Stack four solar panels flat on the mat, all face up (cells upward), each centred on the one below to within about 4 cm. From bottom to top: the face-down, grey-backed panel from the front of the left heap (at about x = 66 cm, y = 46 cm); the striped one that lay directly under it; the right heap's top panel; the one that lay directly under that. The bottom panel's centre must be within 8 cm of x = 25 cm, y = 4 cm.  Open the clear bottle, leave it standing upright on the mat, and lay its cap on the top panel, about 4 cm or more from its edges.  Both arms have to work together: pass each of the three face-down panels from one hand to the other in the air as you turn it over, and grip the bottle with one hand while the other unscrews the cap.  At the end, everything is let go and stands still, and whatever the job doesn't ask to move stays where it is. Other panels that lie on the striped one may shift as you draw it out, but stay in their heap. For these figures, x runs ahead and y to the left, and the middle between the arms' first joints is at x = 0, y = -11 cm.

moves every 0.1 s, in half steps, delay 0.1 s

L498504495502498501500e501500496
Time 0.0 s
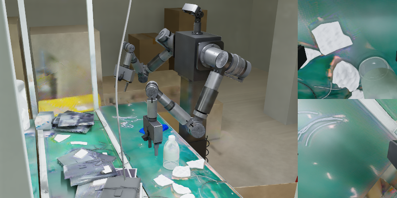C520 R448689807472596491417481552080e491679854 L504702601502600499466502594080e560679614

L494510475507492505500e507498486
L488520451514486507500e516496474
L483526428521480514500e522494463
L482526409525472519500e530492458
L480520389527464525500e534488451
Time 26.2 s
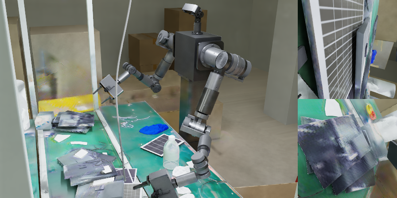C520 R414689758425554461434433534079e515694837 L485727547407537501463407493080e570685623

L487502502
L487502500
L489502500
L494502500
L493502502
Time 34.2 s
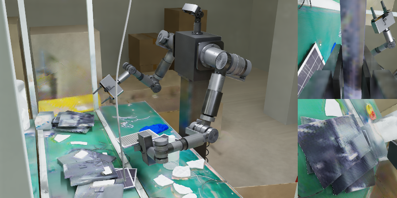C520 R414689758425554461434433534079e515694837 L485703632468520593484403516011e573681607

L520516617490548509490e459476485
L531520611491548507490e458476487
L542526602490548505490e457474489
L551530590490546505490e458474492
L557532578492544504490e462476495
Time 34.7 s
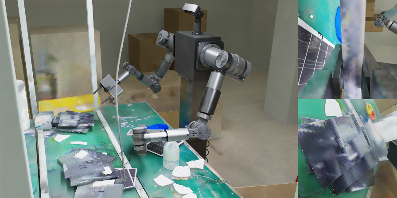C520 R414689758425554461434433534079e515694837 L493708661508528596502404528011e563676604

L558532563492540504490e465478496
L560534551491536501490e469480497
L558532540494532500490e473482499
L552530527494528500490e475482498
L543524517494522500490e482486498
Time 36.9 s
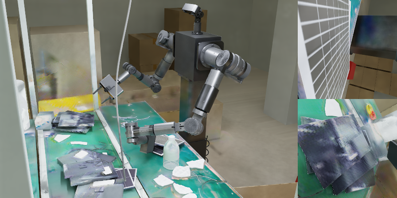C520 R414689758425554461434433534079e515694837 L514723678547536580517407532080e552668604

hold
L496502492494500504500
L491504484489500507500
L490504480487500508500
L490502480487500508500
L490502480487500508500
L490504481489500507500
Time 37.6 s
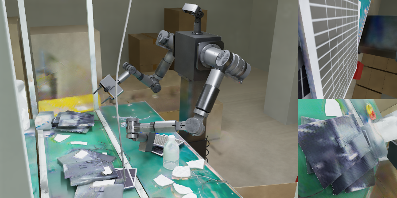C520 R414689758425554461434433534079e515694837 L512723675544547577523412541080e553667600

L494502487494502504500
L496488494
L497476497
L496474492
L496474492
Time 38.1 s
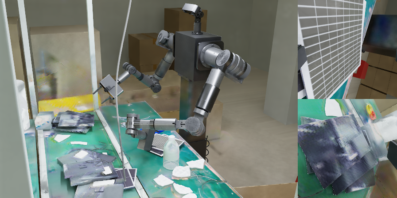C520 R414689758425554461434433534079e515694837 L511721672544551574525414544080e552665598

L496474494
L496474494
L498484495
L499496497
hold
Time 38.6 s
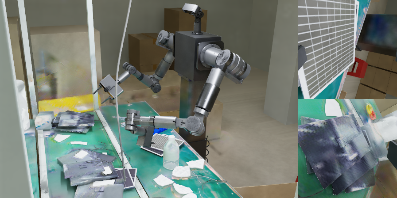C520 R414689758425554461434433534079e515694837 L510716671544551574526414544080e552663596

hold
R499506502502500501500e497500501
R495522502506504500500e496500505
R490542503514508503500e494500504
R488558504519510507500e495500509
R487568508522510510500e495498513
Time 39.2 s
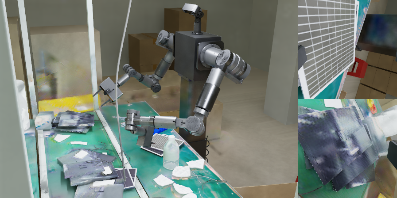C520 R412696760422555469437429532079e514694838 L510716671544551574526414544080e552663596

R485572514527510514500e493498514
R486570514529508519500e492498516
R488562511530504523500e491498518
R490556509530498528500e491496520
R494544504528494529500e490496522
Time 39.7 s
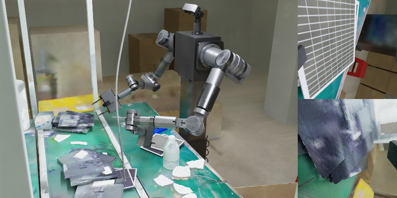C520 R408713763412545488454413517079e513693842 L510716671544551574526414544080e552663596

R497536501526492528500e490496518
R500528494522490527500e488496515
R503522492518488521500e491496514
R505516493515490516500e494496511
R503510497509494510500e495498507
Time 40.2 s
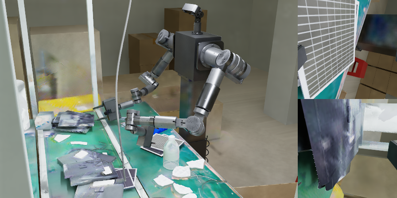C520 R407720763404525488476403496079e510692846 L510716671544551574526414544080e552663596

R503504497e497498503
hold
hold
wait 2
R492502497
R487504495
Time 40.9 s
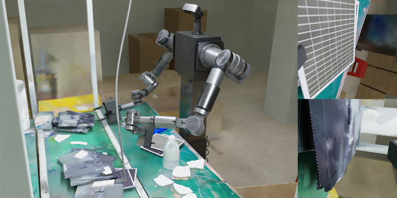C520 R407721762403522486479403492079e510692847 L510716671544551574526414544080e552663596

R485502495
R486502493
R485500495
R482500496
R478500496
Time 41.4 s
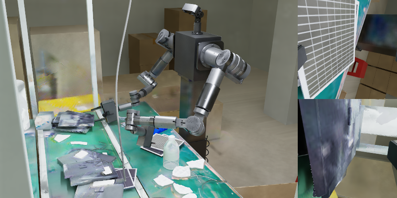C520 R403722762403522487479403492079e507691845 L510716671544551574526414544080e552663596

R476500496
R478498496
R480498497
R477500498
R478500496
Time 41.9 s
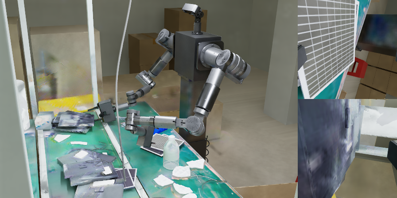C520 R398722761403522486479403492079e505691843 L510716671544551574526414544080e552663596

R492488499497502516490
R506478500495502532490
R514496496498498518460
R508506496499498502460
R500502500500500500460
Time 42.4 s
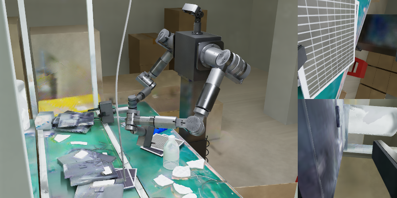C520 R397719761401508486492400495052e506691841 L510716671544551574526414544080e552663596

R500500500500500500464
R500500500500500500479
R500500500502500501490
R500500500500500500490
R500500500500500500490
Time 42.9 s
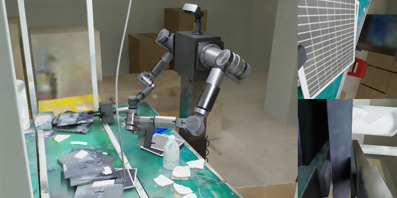C520 R397719761401509486492400495011e506692841 L510716671544551574526414544080e552663596

R504488499501500503490
R506476500501500504490
R506474502498500506490
R506474502498500506490e515504501
R508474501500500506490e515506501
R508476503498500506490
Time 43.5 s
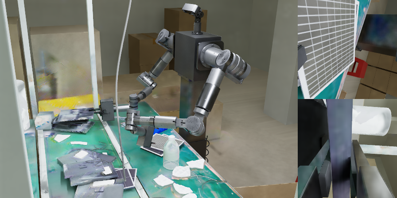C520 R398714760401504486496400495011e507692842 L510716671544551574526414544080e552663596

R504486501
R502496501
hold
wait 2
R501498498502500501490e501500498
R500494494506496502490e501500503
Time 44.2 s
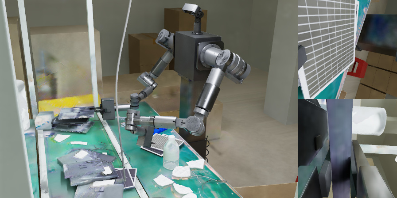C520 R399711760401502486499400496011e508692842 L510716671544551574526414544080e552663596

R500486487513490507490e500498511
R500480483518486509490e500498517
R504474478522482510490e500496523
R507466475527480514490e501496528
R510462472532476518490e501494532
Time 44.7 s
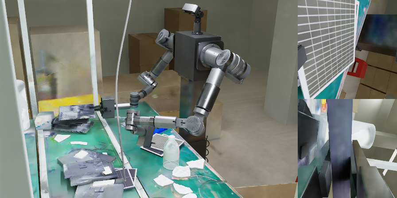C520 R400706755404498473507402481011e508692847 L510716671544551574525414544080e552663596

R518458468537474522490e504492537
R526454469539472527490e505492540
R535450468541470529490e504490544
R543452469543470534490e505488546
R553448470545468541490e504486548
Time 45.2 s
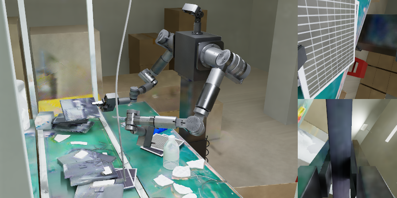C520 R406695745414492449535418455010e509690855 L510716671544551574525414544080e552663596

R563454473546468544490e506484549
R572458477545468548490e506482549
R579462481543468551490e506482549
R586468486543468553490e506480549
R592476492542468555490e509478548
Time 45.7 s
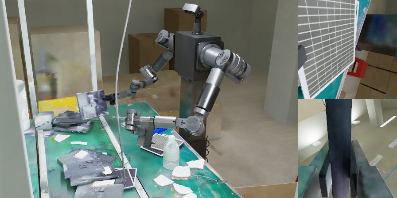C520 R427681736444488418581471449010e510685869 L510716671544551574526414544080e552663596

R596482498539468556490e509478546
R596488504535468557490e508478543
R592496509532468554490e504476542
R586500516529470551490e506478538
R583506519525470549490e507478534
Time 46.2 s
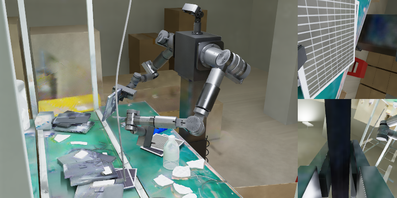C520 R451678735473496404592527474011e512680879 L510716671544551574526414544080e552663596

R575510522521474543490e506480532
R564512523518478538490e505482527
R557514520516480531490e505484523
R543510517512482526490e503488516
R531506515508486520490e502492511
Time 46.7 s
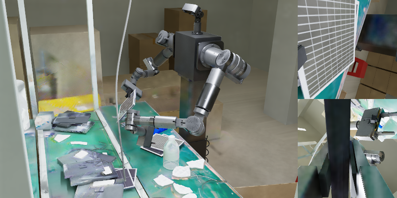C520 R472681741498511401575566506010e513675887 L510716671544551574526414544080e552663596

R516504510503494510490e504494508
R505502504e501498504
hold
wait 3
L492496506501494496500e499502502
L472484520507478481500e493504513
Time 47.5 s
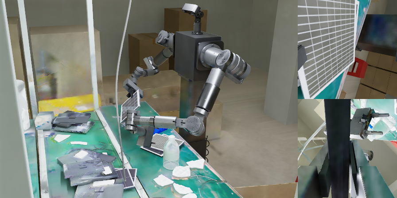C520 R475682742502513401570570511011e514674888 L510715671543551574525414544080e552663596

L447468536513462462500e487508525
L423454549523452449500e478510539
L405442551530446439500e475510546
L399438547537448432500e476510549
L401442535539452431500e476508551
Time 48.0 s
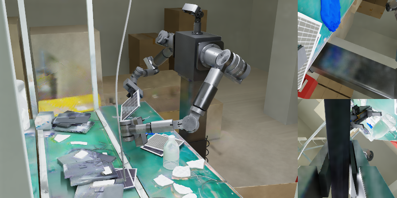C520 R475682742502513401570570511011e514674888 L494706680527524593475408531080e549665603

L412450528537462439500e479508546
L431464516532474452500e482504538
L456478510521484469500e486502527
L485490505508494490500e497502509
hold
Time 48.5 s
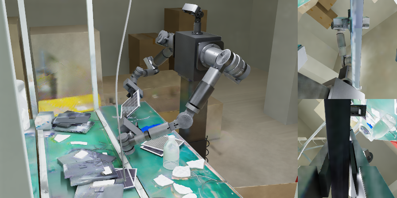C520 R475682742502513401570570511011e514674888 L473694685499488599429430490080e544666613

hold
hold
hold
L496496530e500506511
L492486582e510524527
L497480592e512528532
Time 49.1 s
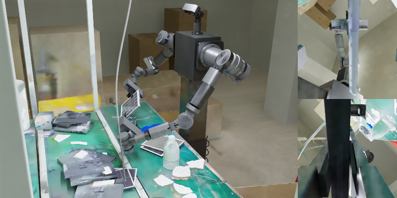C520 R475682742502513401570570511011e514674888 L472693690497487599429431489080e545667614

L503488550e506514519
L504498512
hold
hold
hold
L500500500500500500460
